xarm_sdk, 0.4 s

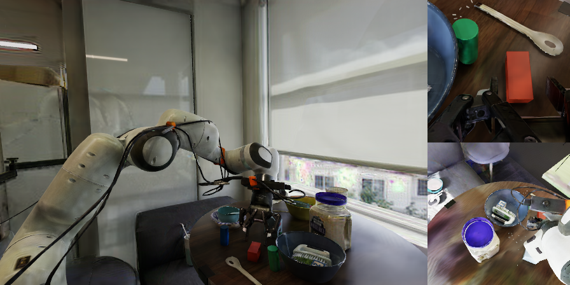R 555 -30 40, -52 -41 -75, -63 78 2, 57. Camera 156 -548 397, 44 90 -6, 90 -44 -2
arm.set_servo_cartesian([554.8, -29.6, 39.7, 178.7, -41.2, -140.0])
arm.set_gripper_position(552)

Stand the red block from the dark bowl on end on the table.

arm.set_servo_cartesian([546.3, -37.2, 24.9, 179.4, -40.1, -140.2])
arm.set_gripper_position(555)
